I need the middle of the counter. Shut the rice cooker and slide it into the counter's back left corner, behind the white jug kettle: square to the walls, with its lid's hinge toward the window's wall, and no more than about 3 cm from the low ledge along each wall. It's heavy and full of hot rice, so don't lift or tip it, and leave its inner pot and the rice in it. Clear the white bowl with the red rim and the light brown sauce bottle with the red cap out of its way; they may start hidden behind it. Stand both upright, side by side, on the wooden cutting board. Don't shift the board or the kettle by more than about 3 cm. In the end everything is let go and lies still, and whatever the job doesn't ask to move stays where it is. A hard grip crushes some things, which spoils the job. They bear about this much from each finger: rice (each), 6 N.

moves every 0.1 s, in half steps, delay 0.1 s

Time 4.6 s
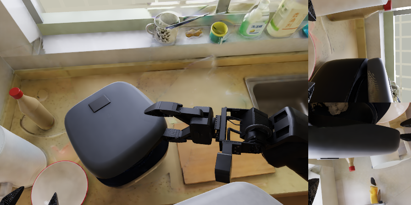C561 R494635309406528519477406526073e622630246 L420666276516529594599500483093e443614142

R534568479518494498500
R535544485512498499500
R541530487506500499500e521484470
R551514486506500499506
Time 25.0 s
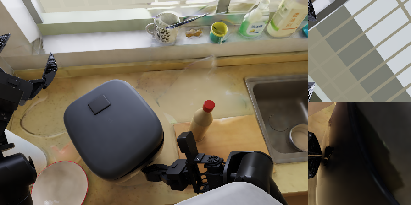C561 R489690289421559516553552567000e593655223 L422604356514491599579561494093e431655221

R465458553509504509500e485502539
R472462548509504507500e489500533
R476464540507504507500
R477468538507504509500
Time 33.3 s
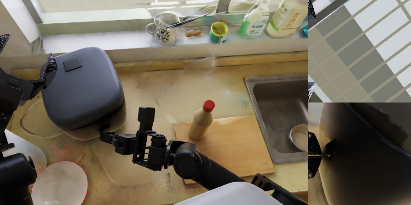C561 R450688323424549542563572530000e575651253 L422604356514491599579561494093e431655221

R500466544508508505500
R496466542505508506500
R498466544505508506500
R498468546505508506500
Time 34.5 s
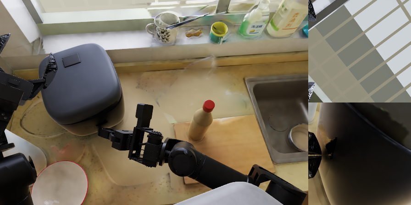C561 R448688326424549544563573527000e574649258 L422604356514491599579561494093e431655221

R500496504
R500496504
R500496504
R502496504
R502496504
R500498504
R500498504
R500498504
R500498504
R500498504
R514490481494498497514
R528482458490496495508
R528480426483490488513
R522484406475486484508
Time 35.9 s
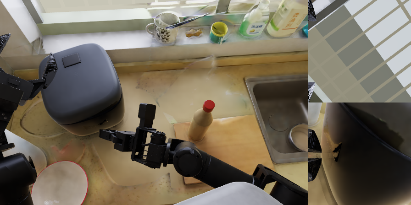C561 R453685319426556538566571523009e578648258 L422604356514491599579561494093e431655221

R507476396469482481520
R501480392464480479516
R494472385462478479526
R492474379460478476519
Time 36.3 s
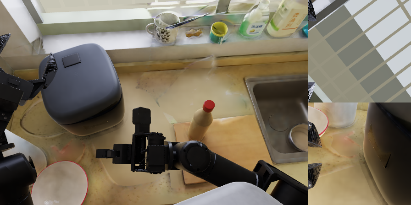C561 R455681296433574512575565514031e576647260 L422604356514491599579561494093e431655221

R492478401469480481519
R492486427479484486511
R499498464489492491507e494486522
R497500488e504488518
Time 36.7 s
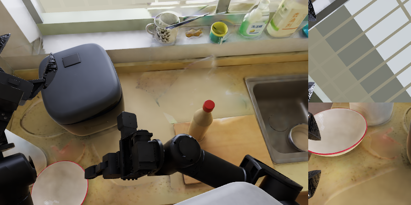C561 R453677281441580492580560510050e571646263 L422604356514491599579561494093e431655221

R504504498
R501504494
R501504494
R503504494
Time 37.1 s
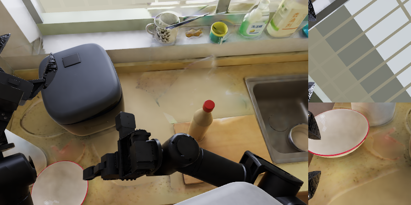C561 R453678281441581492580559511051e571645264 L422604356514491599579561494093e431655221

R502502496
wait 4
R480526496
R462550495
R457560490
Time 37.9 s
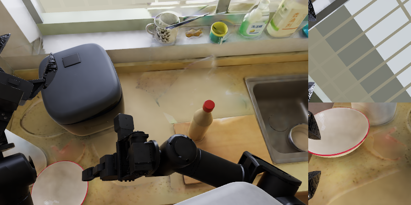C561 R451681281441581492580559511051e569645264 L422604356514491599579561494093e431655221

R459558490e475492510
R465552491e479490514
R472546498
R482524500502500500460
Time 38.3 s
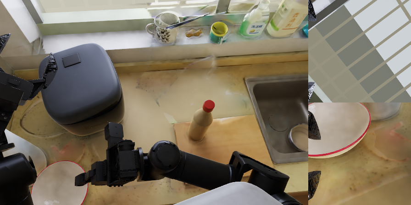C561 R443692279441581491580559511051e564644265 L422604356514491599579561494093e431655221

R494506499500500500460
R498498500500500500460
R500498502500500500477
R500498502500502500491
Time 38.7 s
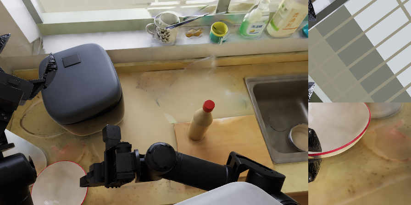C561 R442694279442581491580559511006e563644265 L422604356514491599579561494093e431655221

R498496502500502502495
R496496500500500502495
R496496500500500500495
R498498500
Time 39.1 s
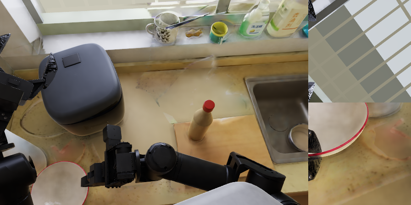C561 R442694279442581492580559511006e563644265 L422604356514491599579561494093e431655221

R498498502
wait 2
R504470500
R508444501
R516430503
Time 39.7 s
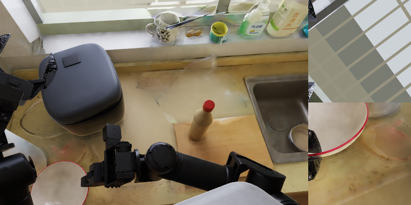C561 R443691278443581492581558511006e563644265 L422604356514491599579561494093e431655221

R530436507
R549458508502504502495e553490515
R560474507502510502495e570494506
R582494503502510498495
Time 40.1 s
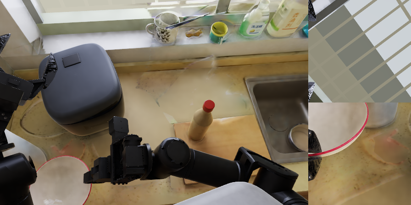C561 R450680280441580493580559508006e571643266 L422604356514491599579561494093e431655221

R593498498500510500495
R616502502498514500495
R634502506500518500495
R640502504500518500495
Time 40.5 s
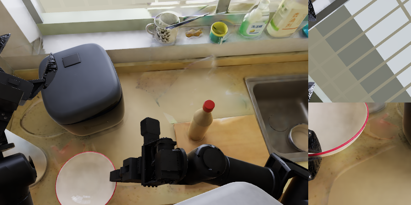C561 R471679281441581499581559501006e591642261 L422604356514491599579561494093e431655221

R640500502500518500495
R640500504500518498495
R640502502498518498495e619428424
R641502500498512498495e615404428
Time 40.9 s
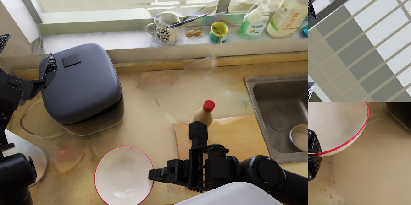C561 R499679282441580507580560490006e618632248 L422604356514491599579561494093e431655221

R643504500500508498495
R646506503500506498495
R646508501500504496495
R649508499501504494495
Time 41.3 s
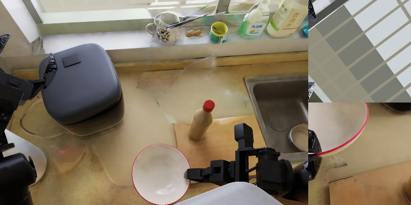C561 R531679283440579511578561486006e639600236 L422604356514491599579561494093e431655221

R650510501499504494495
R649510499497504494495
R645510498499506494495
R634510506499504494495e480406500
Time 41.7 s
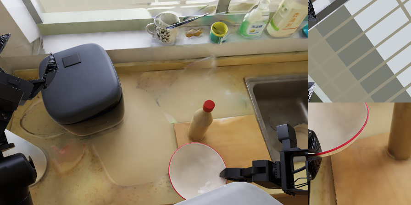C561 R558679283440579512578561484006e641570234 L422604356514491599579561494093e431655221

R625508515498504496495e484438505
R614508534498506496495
R608508547498508496495
R588504574500508496495
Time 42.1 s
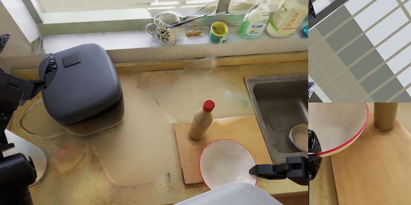C561 R578680288442580513578560481006e639562234 L422604356514491599579561494093e431655221

R569502588500510498495
R545500582502508500495
R536504567502506498495
R526516550
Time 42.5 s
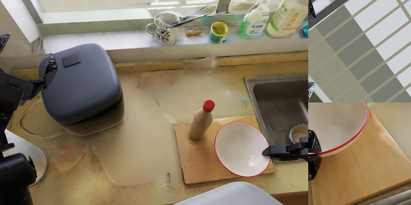C561 R591680304443581516578559477006e641574236 L422604356514491599579561494093e431655221

R524526544502504500495
R514536527
R507540515
R502534504
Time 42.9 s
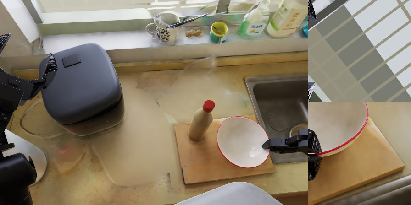C561 R594687309444581517578559477006e642588236 L422604356514491599579561494093e431655221

R501524506
R501510508
R504504502
R508504499
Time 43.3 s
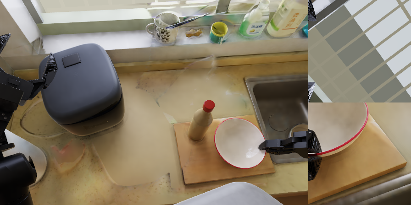C561 R593691310443580517577560477006e642596235 L422604356514491599579561494093e431655221

R508504499
R508504499
R508504499
R506504499
R504504498
R504502498
R502502498
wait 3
R500502498500500500533
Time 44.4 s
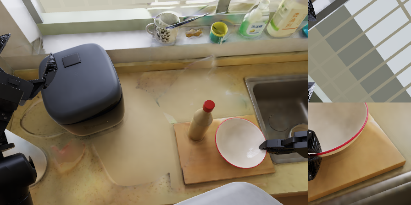C561 R594691310443580517577559477005e642595235 L422604356514491599579561494093e431655221

R500502498500500500533
R500502496498500500526
R498498500500500500509
R496496504
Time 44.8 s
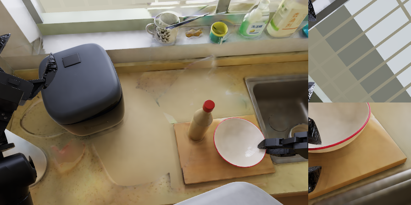C561 R594691309444581517577559476036e642595235 L422604356514491599579561494093e431655221

hold
hold
hold
R516476495
R535452489
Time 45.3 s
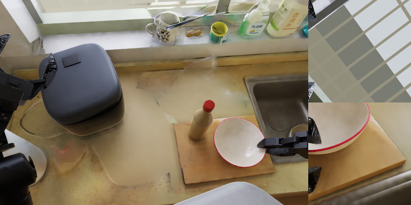C561 R594689309442580518576560476036e642590235 L422604356514491599579561494093e431655221

R557434493506496503510
R565430490509492507510
R562442499513492509517
R551450510517490512512
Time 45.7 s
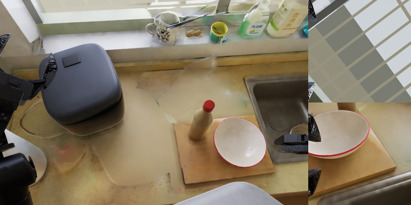C561 R604676309438575520574565483046e641574238 L422604356514491599579561494093e431655221

R528476506509494507508
R512494505
hold
hold
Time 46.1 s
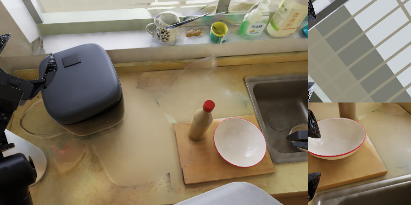C561 R609671310434572522572569490055e641572237 L422604356514491599579561494093e431655221

L530516503493500509500
L560530507485498517500
L603544513478500526500
L629552515473500534500e465480533
L647556517471502536500e467474561
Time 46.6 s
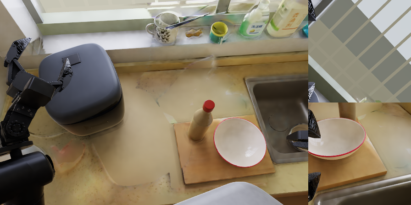C561 R609671310434572522572569490055e641572237 L433612358509507599570571489093e430654223

L653556517473504536500
L647560517473504536500
L639568518471502536500
L627578519469500539500
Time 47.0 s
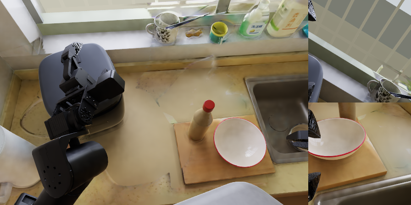C561 R609671310434572522572569490055e641572237 L459625361503530595550582473093e428648240

L617590520464500543500
L588606522466504547500
L562616523468508549500e559486539
L525630518468506547500e545496518
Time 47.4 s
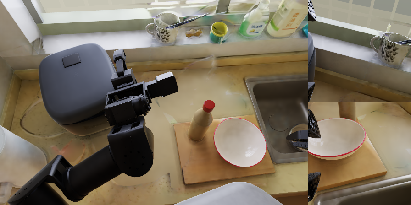C561 R609671310434572522572569490055e641572237 L479645365491551585524584452093e439640258

L505638516466506545500
L491626515470506542500
L487612513475504538500
L485588509479502530500
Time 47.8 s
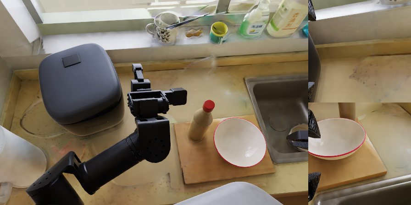C561 R609671310434572522572569490055e641572237 L480674368474565572493573432093e447639262

L483566507484500523500
L477542506493492511500
L472534502498484504500
L470528499498482500500e523492508
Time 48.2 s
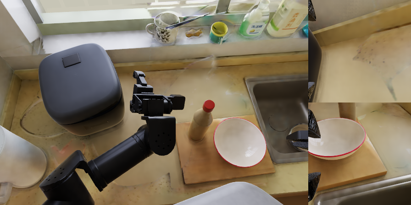C561 R609671310434572522572569490055e641572237 L475685369464567566490567426093e453638263

L466526497498482500500e519490510
L480506502502490502500
L496500502
hold
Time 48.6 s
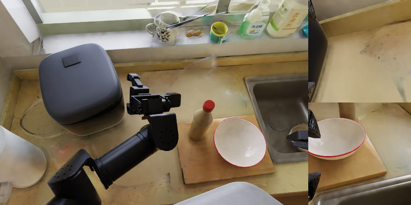C561 R609671310434572522572569490055e641572237 L471688368459567562496566425093e456637264

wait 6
L492500499
L486496501
L480492500502498502500
L482490500
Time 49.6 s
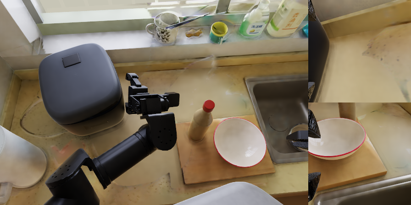C561 R609671310434572522572569490055e641572237 L469687369458566562496567426093e455637264

L482488500502496502500
L474490502
L468492501502494502500e481492508
L462494501502494504500e479492506
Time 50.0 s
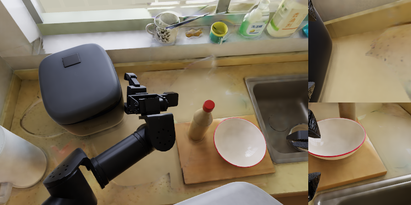C561 R609671310434572522572569490055e641572237 L468687368459567561497566425092e453637265

L456494498501494506500
L450494496501494506500
L446494495501492506500
L444494495503492506500
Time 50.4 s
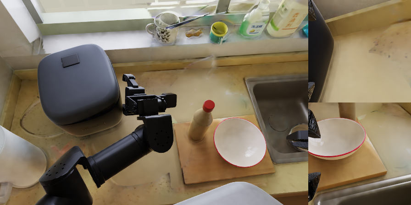C561 R609671310434572522572569490055e641572237 L466687366458567560496565424093e451636265

L444494495503492506500
L444494495501492508500
L438490497501490508500e476496500
L440490495501490508500
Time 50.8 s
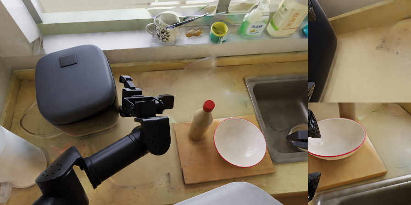C561 R609671310434572522572569490055e641572237 L463687365455567559496565424093e449636265

L430484496501490508500e468496499
L434488494501492508500
L414482495501490510500e456496496
L428488496499490508500
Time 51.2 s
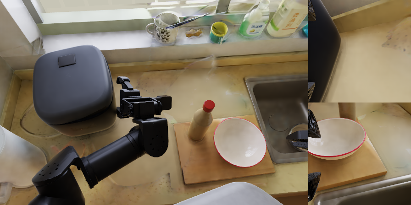C561 R609671310434572522572569490055e641572237 L459687363453567558496564423093e447636265

L446490499501492506500
L454490500501494506500
L450490500501494506500
L446490499501494508500
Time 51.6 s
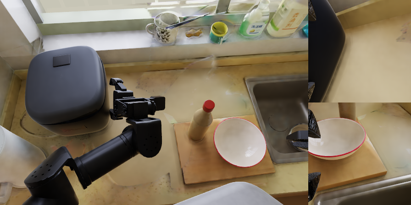C561 R609671310434572522572569490055e641572237 L454687361450567555497562421093e443636264

L446492499501494508500
L446490501501494508500
L446492501501492508500
L444494501501492508500
